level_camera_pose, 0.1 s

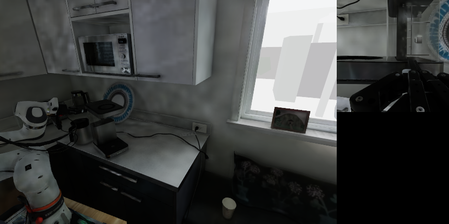R -575 387 1043, 68 30 67, -70 -1 72, 0. Camera 885, -1 37 93, 100 2 0
R356597511568530567430499572000

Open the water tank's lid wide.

R356593512568531567430500571000
